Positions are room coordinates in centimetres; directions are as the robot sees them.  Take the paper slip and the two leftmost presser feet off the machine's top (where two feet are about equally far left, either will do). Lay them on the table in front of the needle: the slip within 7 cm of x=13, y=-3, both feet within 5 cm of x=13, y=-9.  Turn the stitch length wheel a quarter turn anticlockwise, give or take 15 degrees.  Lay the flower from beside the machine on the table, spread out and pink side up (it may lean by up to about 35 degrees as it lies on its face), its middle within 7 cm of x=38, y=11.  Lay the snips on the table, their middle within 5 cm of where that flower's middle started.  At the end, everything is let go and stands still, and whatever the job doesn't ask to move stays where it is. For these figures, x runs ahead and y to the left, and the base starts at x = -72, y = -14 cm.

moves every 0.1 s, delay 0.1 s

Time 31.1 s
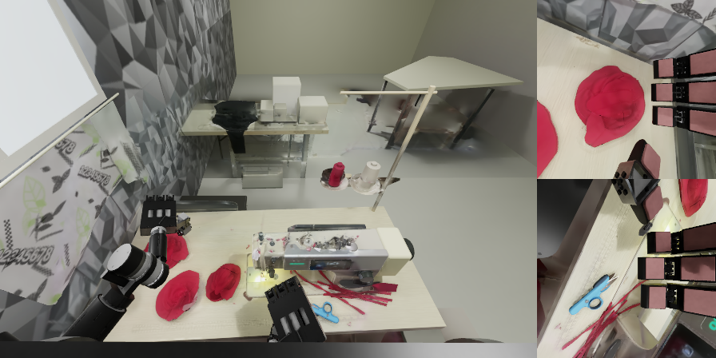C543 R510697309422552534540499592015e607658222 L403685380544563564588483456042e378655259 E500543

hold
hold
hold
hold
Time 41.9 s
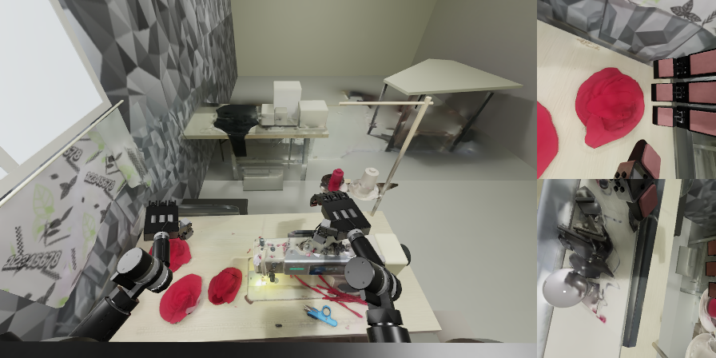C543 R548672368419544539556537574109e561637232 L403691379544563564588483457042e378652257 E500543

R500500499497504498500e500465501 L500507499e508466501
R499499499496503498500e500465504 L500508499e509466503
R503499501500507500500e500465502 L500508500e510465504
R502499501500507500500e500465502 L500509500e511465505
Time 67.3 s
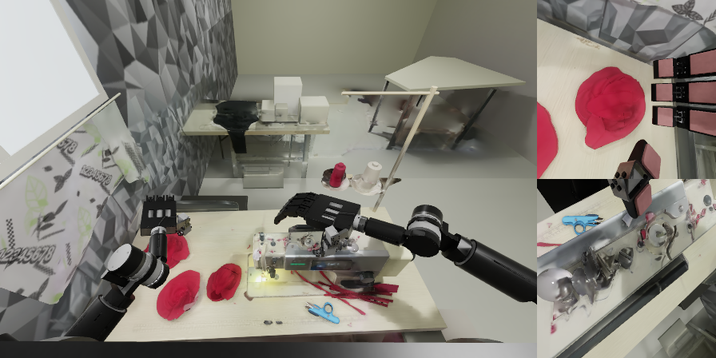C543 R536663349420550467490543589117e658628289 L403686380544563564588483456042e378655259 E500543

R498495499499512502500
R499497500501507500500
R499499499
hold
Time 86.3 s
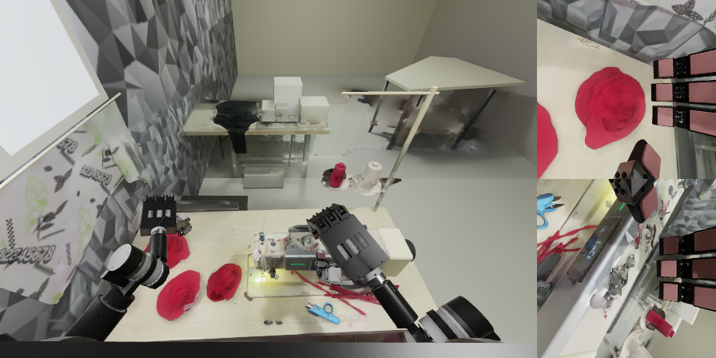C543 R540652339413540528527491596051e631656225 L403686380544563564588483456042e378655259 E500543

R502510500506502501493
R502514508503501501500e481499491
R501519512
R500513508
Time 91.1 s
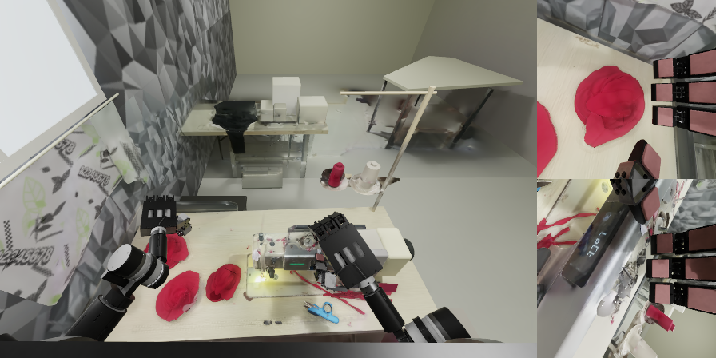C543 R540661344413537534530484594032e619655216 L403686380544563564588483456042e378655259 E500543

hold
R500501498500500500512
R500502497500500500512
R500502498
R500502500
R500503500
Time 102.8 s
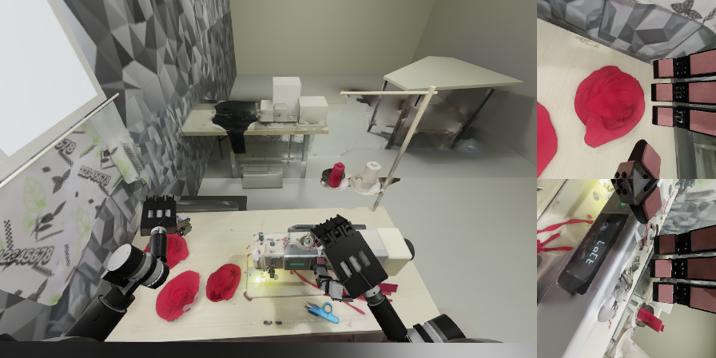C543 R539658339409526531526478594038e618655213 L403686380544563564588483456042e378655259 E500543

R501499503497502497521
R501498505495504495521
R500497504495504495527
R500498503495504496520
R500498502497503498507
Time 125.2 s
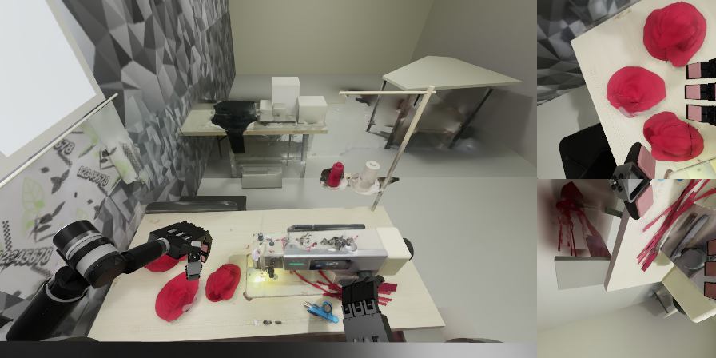C543 R574695296471573561569471566106e586626172 L438678330572568483548434442098e361646274 E500543

L522502473491509497505e494488520
L516510482496507499500
L514518486498506500500
L512523489499505500500e493497503
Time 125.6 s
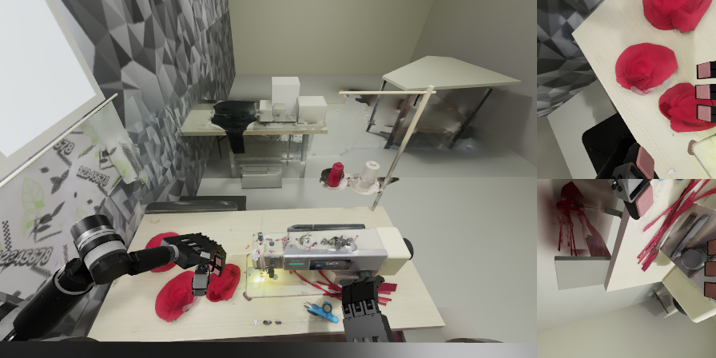C543 R574695296471573561569471566106e586626172 L447680320571562466538426444106e360643279 E500543

L506514494e491494506
L499504500
hold
hold
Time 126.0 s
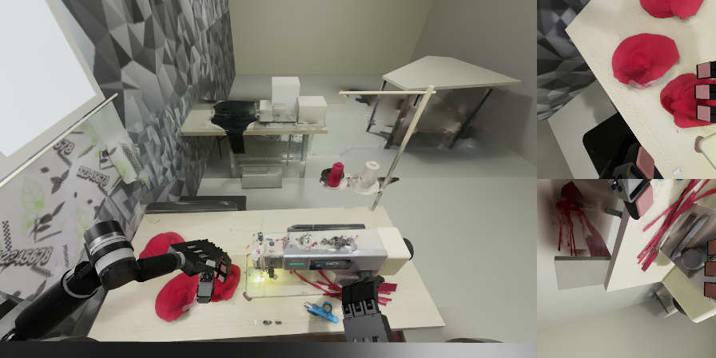C543 R574695296471573561569471566106e586626172 L449685318569562464536426443106e359642280 E500543

L500508500
L500515500
L499514499e489493506
L499511499e487489512
L498509501
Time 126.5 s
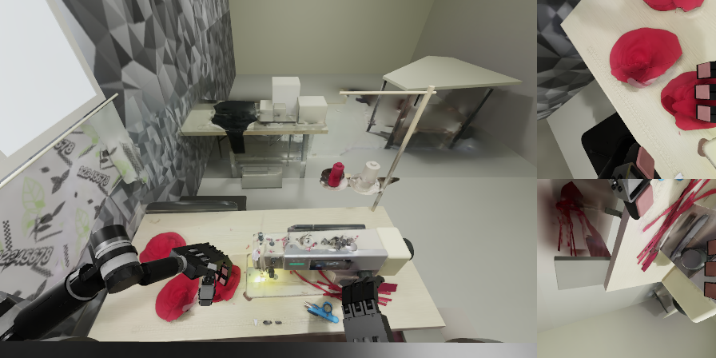C543 R574695296471573561569471567106e586626172 L449690317570562464536426444106e357642280 E500543

L499509500
L504505501500493500500e505500504
L509501503500487500500e515504503
L511500504501487501500
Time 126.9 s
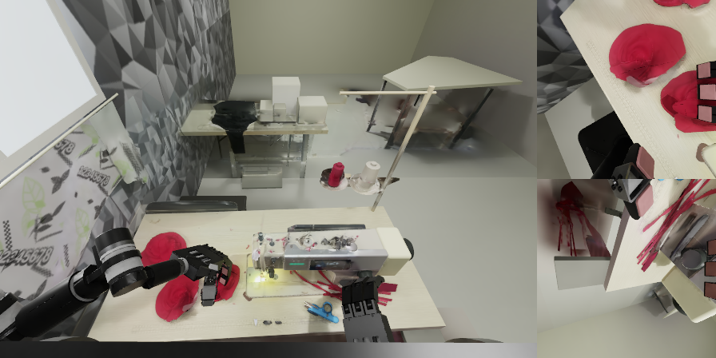C543 R574695296471573561569471566106e586626172 L450692318572562469541426447106e358641281 E500543

L512500503500486500500
L512500503500486500500
L512500502500487500500
L512500502500487500500
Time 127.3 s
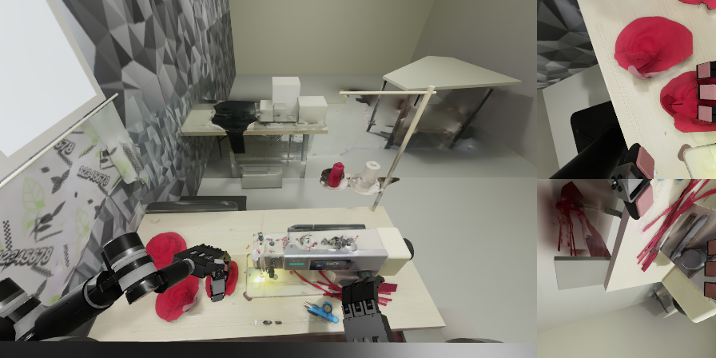C543 R574695296471573561569471566106e586626172 L455692320577562486552426456105e368645281 E500543

L512500503500486500500
L512500503500486500500
L512500503500486500500
L512500503500486500500
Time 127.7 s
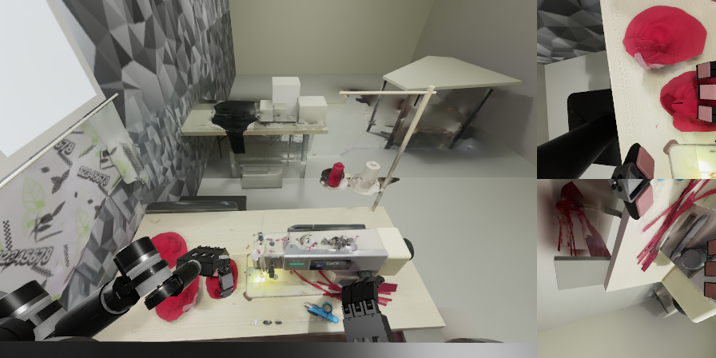C543 R574695296471573561569471566106e586626172 L459692321578562503560426468105e379647280 E500543

L513500503500486500500
L513500503500486500500
L512500502500487500500
L512500502500487500500e528503492
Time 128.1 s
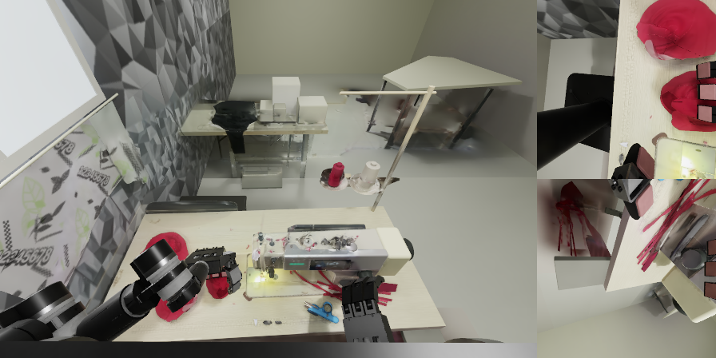C543 R574695296471573561569471566106e586626172 L464692323576562520565426482106e391649279 E500543

L512501503500486500500e529502492
L512501502500486500500
L512500503500486500500
L512500503500486500500
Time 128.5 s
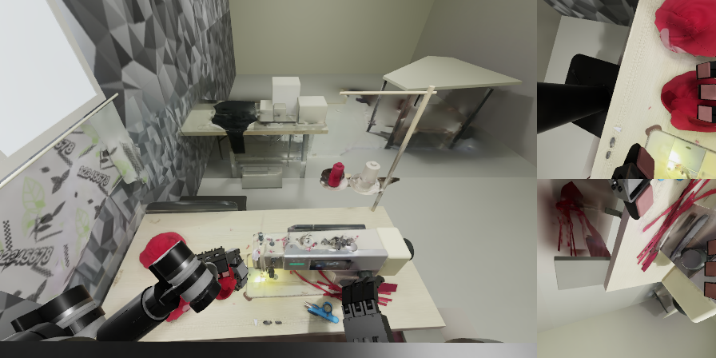C543 R574695296471573561569471566106e586626172 L469692325569562536568427497106e402649276 E500543

L512500503500486500500
L506488500500495500500
L500477497500504500500
L494481498500509499500
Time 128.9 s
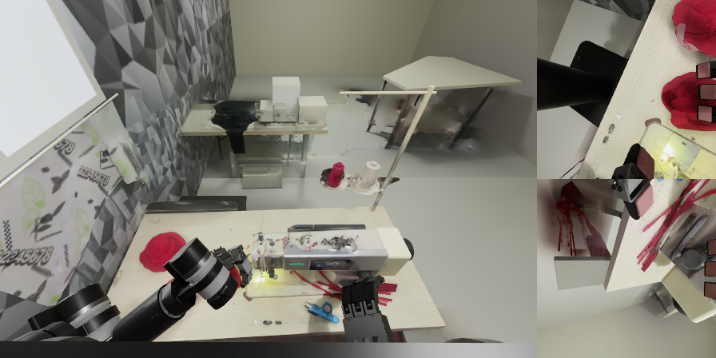C543 R574695296471573561569471566106e586626172 L472689325564563544568427505105e409647277 E500543

L490489498500512499500
L486496498500515500500
L485499498500517500500
L485500498500517500500
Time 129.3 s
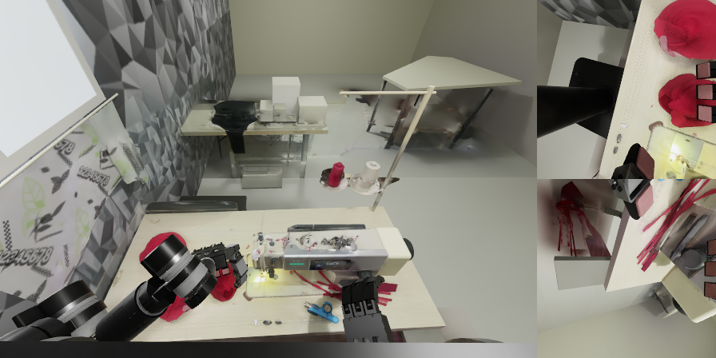C543 R574695296471573561569471566106e586626172 L468685324573562529567426491105e400647279 E500543

L485500497500517500500
L484500497500517500500
L484500498500517500500
L485500498500516500500
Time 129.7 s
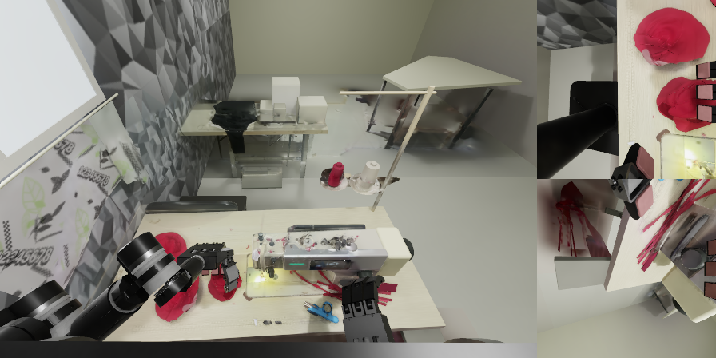C543 R574695296471573561569471566106e586626172 L462685322578562508562426473105e386648280 E500543

L485501498500516500500
L484501498500517499500
L484500498500517499500
L484500497500517500500
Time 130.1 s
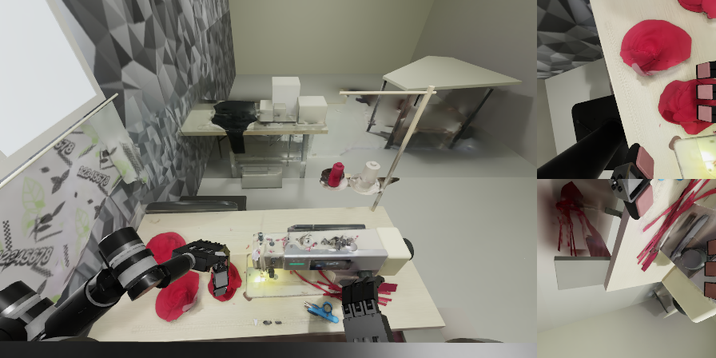C543 R574695296471573561569471566106e586626172 L456685321578562487552426458105e372646281 E500543

L485500497500517500500
L485500498500517500500
L485500498500517500500
L491500499500509500500e479486510
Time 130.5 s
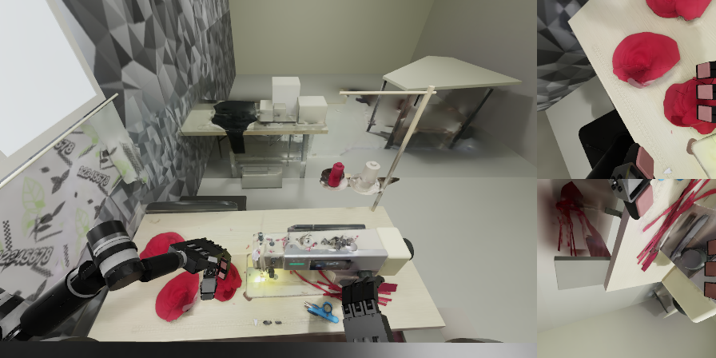C543 R574695296471573561569471566106e586626172 L449685319571562467539426445106e360642282 E500543

L497500500e491491509
hold
hold
hold
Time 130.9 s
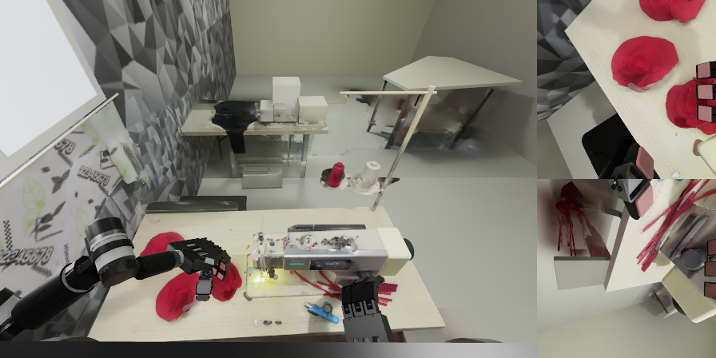C543 R574695296471573561569471566106e586626172 L448685319570562464537426443106e356639284 E500543

hold
hold
L504506500
L508512500
L507512499e500496507
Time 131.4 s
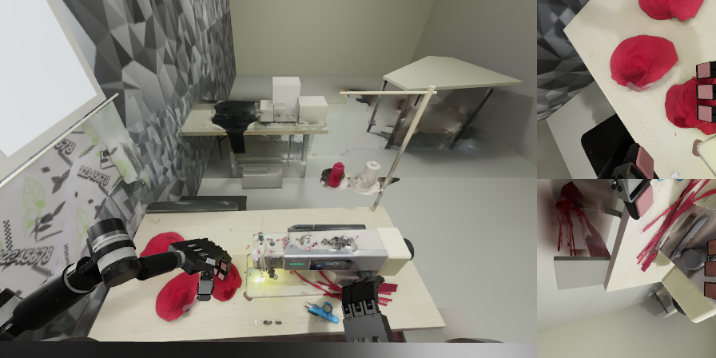C543 R574695296471573561569471566106e586626172 L449686319570562464537426443106e356639284 E500543

L504510499e497494508
L500508502
L500508500
L500507500
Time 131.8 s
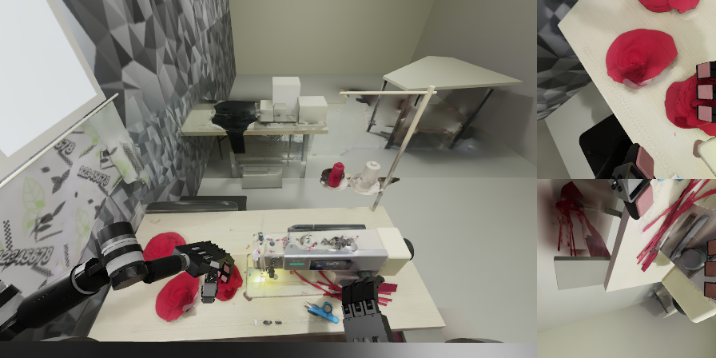C543 R574695296471573561569471566106e586626172 L451690319570562464536426443106e356638285 E500543

L500507499
L504505501500494500500
L508502503500487500500
L509500504500486500500
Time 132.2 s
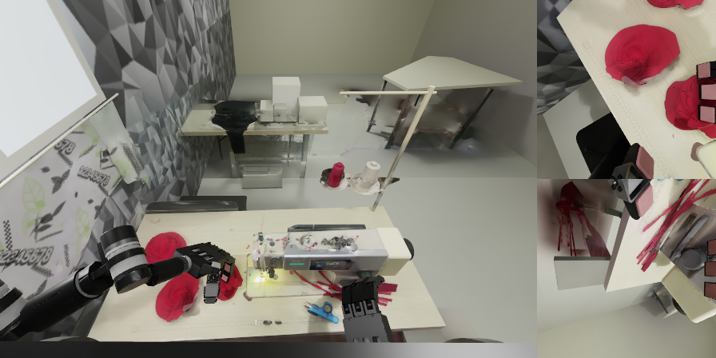C543 R574695296471573561569471566106e586626172 L452693320572562469540426446105e358640284 E500543

L509500504500486500500
L510501503500486500500
L510501503500486500500
L509500504500486500500
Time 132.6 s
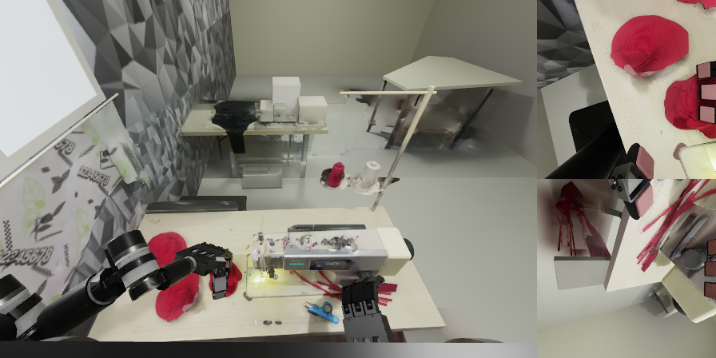C543 R574695296471573561569471566106e586626172 L456693322577562486551426456105e368644282 E500543

L509500503500486500500
L510500503500486500500e528508494
L510500504500486501500e529507494
L510500503499485500500
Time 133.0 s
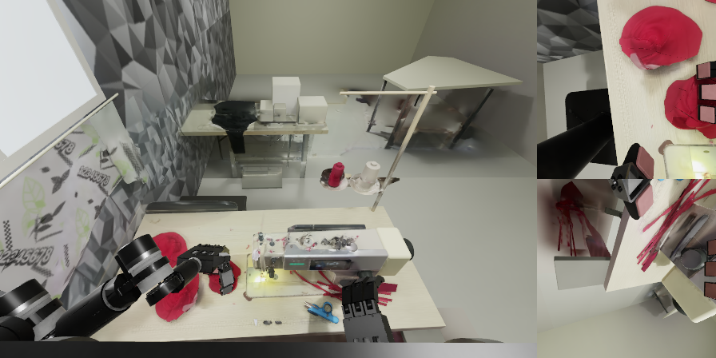C543 R574695296471573561569471566106e586626172 L459693324578562504560426469105e378647280 E500543

L510500503500486500500
L510501504500486500500
L510500504500486500500
L510500503500486500500
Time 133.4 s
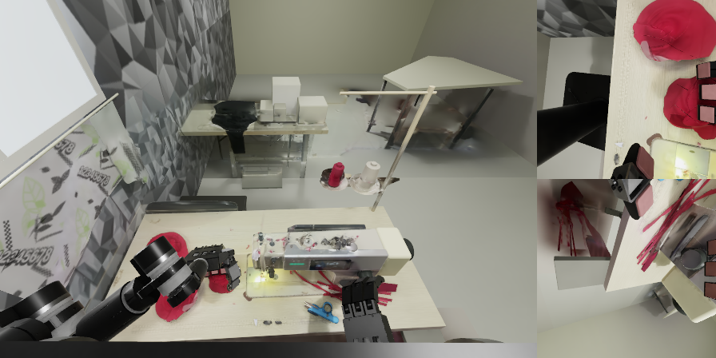C543 R574695296471573561569471566106e586626172 L463693326575562521565426483105e390648279 E500543

L510500503500486500500
L510500503500486500500
L510500503500486500500
L510500504500486500500
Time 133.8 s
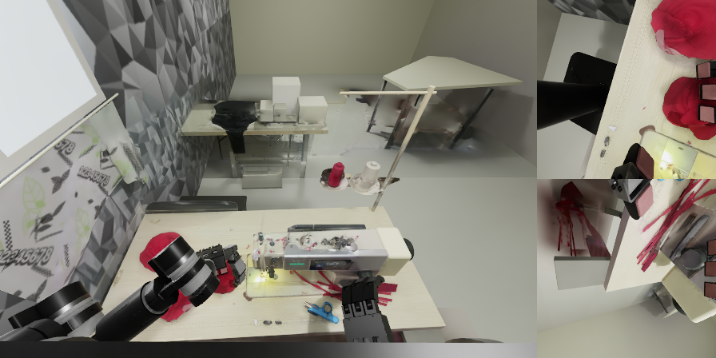C543 R574695296471573561569471566106e586626172 L467693328569562538567426498105e401648278 E500543

L510500504499486500500
L510500504499486500500
L510500504500485500500
L505492500500493501500
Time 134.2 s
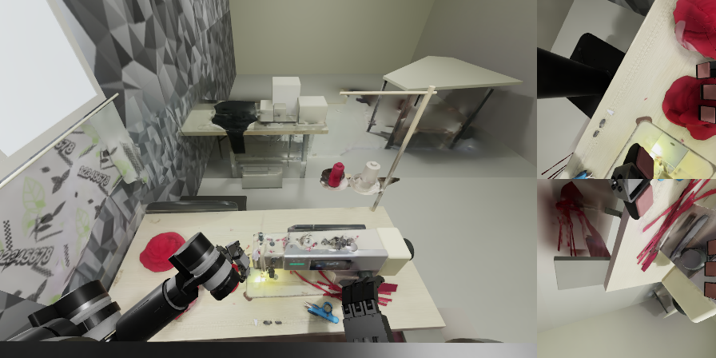C543 R574695296471573561569471566106e586626172 L471693330559562552566426513105e411646278 E500543

L500484497500502501500
L499481499500504500500
L498482499500503499500
L499489500
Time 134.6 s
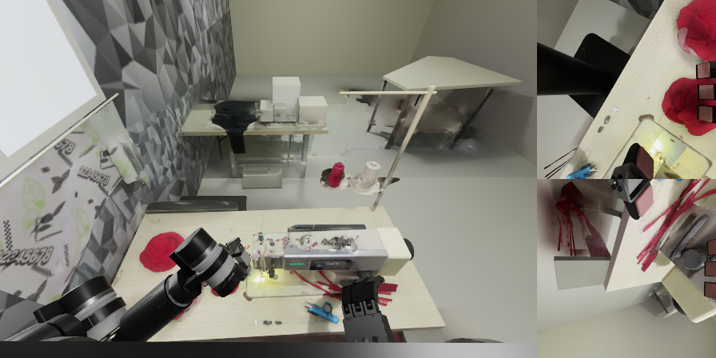C543 R574695296471573561569471566106e586626172 L472686329559563551567427514105e414644280 E500543

L500497501
hold
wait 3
L494501497500509500500
L488501495500518500500
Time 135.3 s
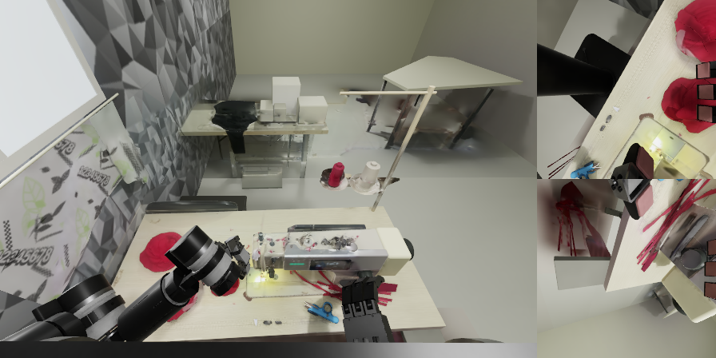C543 R574695296471573561569471566106e586626172 L471685329561562549567426511105e411644281 E500543

L484501495500519500500
L484501495500519500500
L485502495500519500500
L485502495500519500500
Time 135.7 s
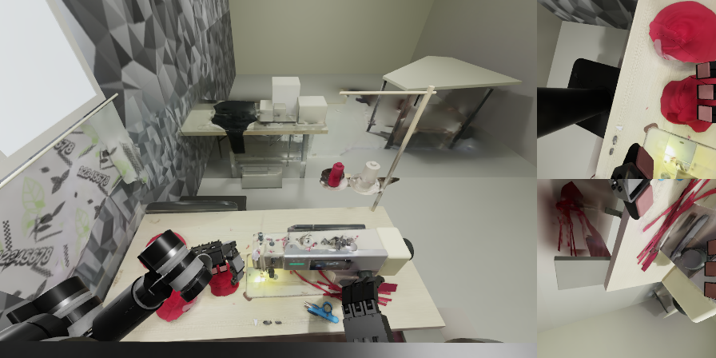C543 R574695296471573561569471566106e586626172 L465685326573562529567426491105e397646281 E500543

L485501495501519500500
L485501495500519500500
L484501495500519500500
L484501496500519500500
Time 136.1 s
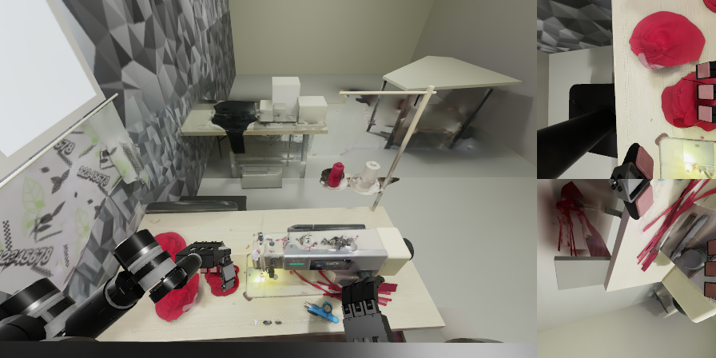C543 R574695296471573561569471566106e586626172 L459685323578562506561426471105e382647282 E500543

L484501495500519500500
L485501495500519500500
L489504497500513500500
L492507499500508500500e485499494
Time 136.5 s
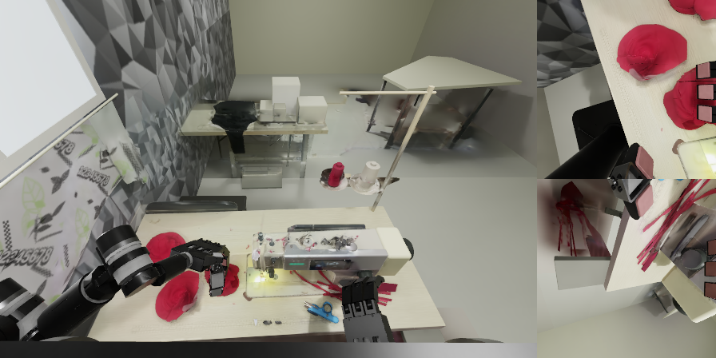C543 R574695296471573561569471566106e586626172 L454686321577562484550426455105e369644282 E500543

L495511499500505500500e490501493
L498513500
L498513500500501500500
L498512499500502500500
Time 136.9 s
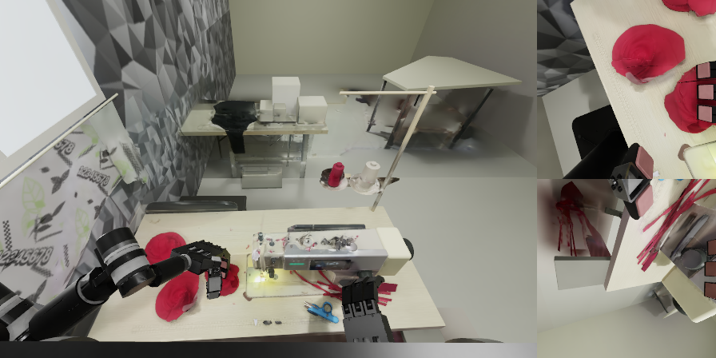C543 R574695296471573561569471566106e586626172 L452690321576562479547426452106e365645279 E500543

L503507500499495500500
L509503501499488500500
L512501500500487500500
L512500500500488500500
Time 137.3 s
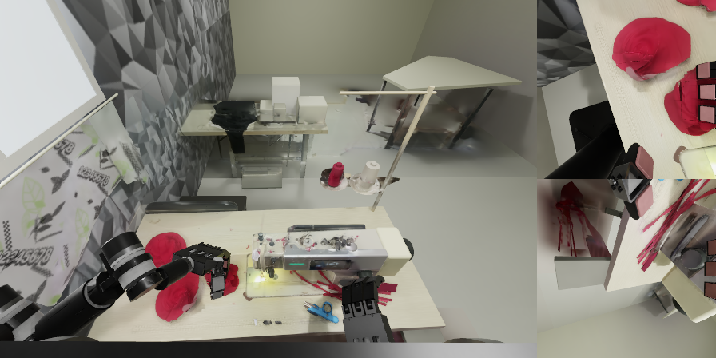C543 R574695296471573561569471566106e586626172 L454693322577562487552426457105e369646278 E500543

L512500500500488500500
L512500501500487500500
L512500501500487500500
L512500500500487500500
